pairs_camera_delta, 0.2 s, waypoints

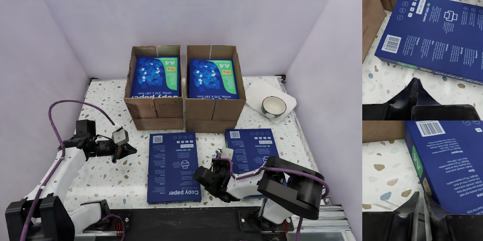R 197 163 865, 35 -64 69, 93 17 -32, 9. L -186 119 785, 86 -1 50, 31 80 -52, 0. Camera 851, -2 -54 -84

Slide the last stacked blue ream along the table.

R: position x=+31 y=+4 z=-5 rotation rx=-0.7 ry=+7.1 rz=-1.3 grip=+1 | L: position x=+0 y=-1 z=-1 rotation rx=+0.3 ry=+0.2 rz=+0.2
